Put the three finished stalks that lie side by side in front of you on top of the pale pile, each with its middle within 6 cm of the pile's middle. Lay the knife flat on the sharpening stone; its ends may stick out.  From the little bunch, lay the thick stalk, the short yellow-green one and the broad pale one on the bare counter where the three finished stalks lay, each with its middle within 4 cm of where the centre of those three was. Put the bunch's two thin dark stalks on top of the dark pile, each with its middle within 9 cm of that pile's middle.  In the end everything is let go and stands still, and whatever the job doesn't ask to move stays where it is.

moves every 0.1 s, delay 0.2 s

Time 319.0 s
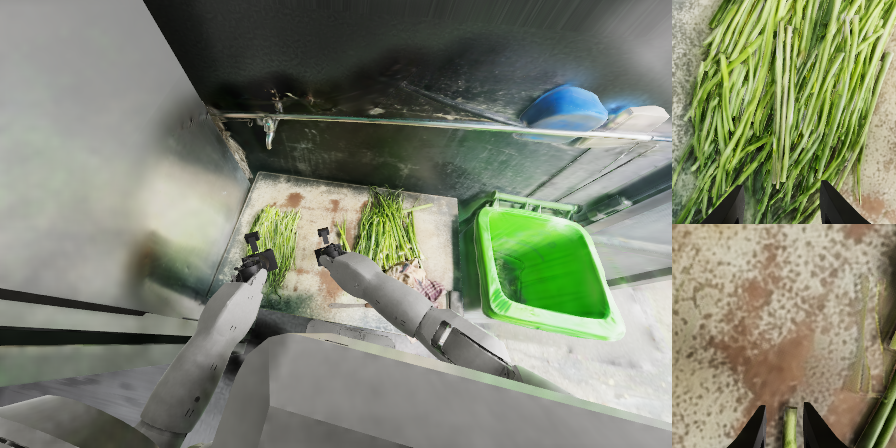C564 R488727327487593536595502531019e570642237 L432701311484585550595500531039e417631181 E513566

R519493547500496499509
R517496542500496499505
R510500533500497499500
R508503528
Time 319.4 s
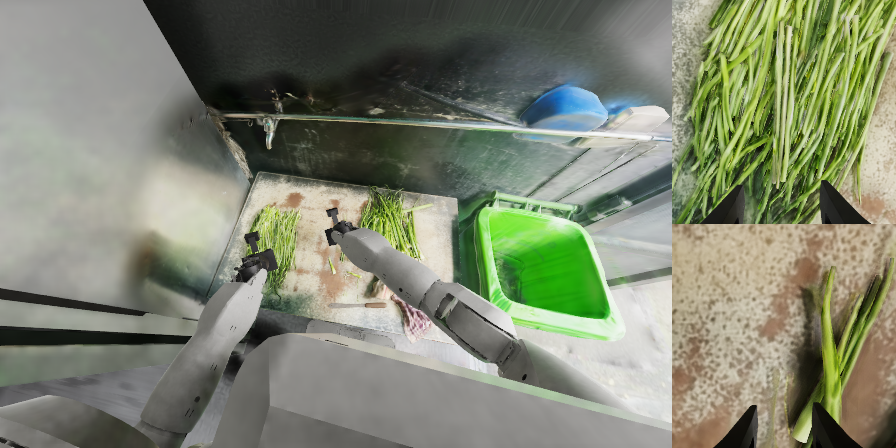C564 R497724346486593535594501535029e571636250 L432701311484585550595500531039e417631181 E513566

R506507519e493487520
R503510511e493490515
R503506505
R503501504
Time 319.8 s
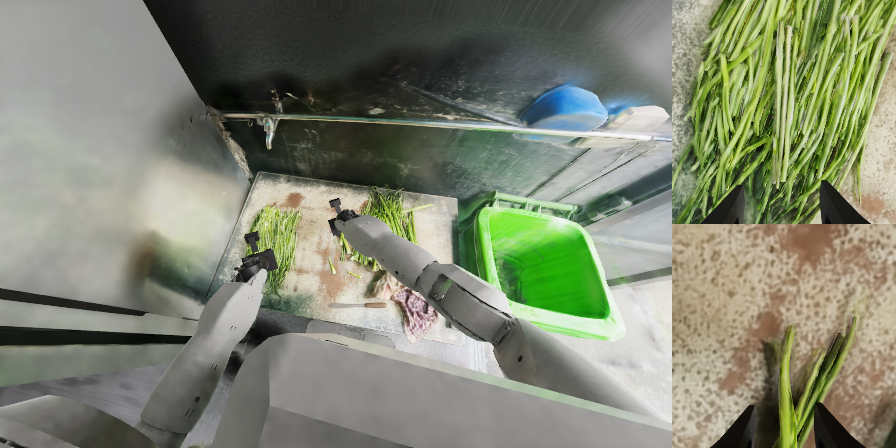C564 R499727355486593534593500538030e568631259 L432701311484585550595500531039e417631181 E513566

hold
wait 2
R500503500500497500500
R499505502500495500500
R501504504500496500500
